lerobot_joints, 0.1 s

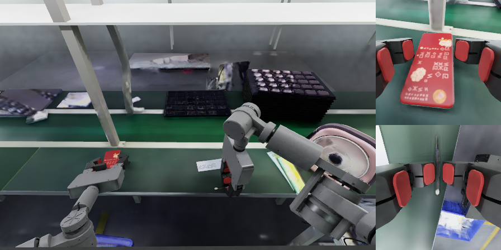R joints 155 -103 31 47 46 -97 -49, 553 -182 747, 0 0 -100, -99 -15 0, 5. L joints -85 -72 146 -101 54 68 -87, 695 395 777, 84 18 -51, 19 -98 -3, 61. Torso joints 582. Base. Camera 133 0 1528, 74 0 -68, 0 -100 -1
{"right_j1.pos": 154.7, "right_j2.pos": -102.9, "right_j3.pos": 31.4, "right_j4.pos": 47.2, "right_j5.pos": 46.3, "right_j6.pos": -96.7, "right_j7.pos": -49.2, "right_grip.pos": 4, "left_j1.pos": -84.5, "left_j2.pos": -71.5, "left_j3.pos": 145.8, "left_j4.pos": -100.5, "left_j5.pos": 54.4, "left_j6.pos": 68.0, "left_j7.pos": -86.6, "left_grip.pos": 57, "t1.pos": 581.9, "forward.pos": 0.0, "left.pos": 0.0, "turn_left.pos": 0.0}

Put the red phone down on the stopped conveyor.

{"right_j1.pos": 154.9, "right_j2.pos": -102.9, "right_j3.pos": 31.5, "right_j4.pos": 47.4, "right_j5.pos": 46.3, "right_j6.pos": -97.0, "right_j7.pos": -49.1, "right_grip.pos": 9, "left_j1.pos": -84.0, "left_j2.pos": -75.3, "left_j3.pos": 144.7, "left_j4.pos": -100.3, "left_j5.pos": 56.0, "left_j6.pos": 68.7, "left_j7.pos": -83.8, "left_grip.pos": 47, "t1.pos": 581.9, "forward.pos": -0.1, "left.pos": 0.1, "turn_left.pos": 0.0}
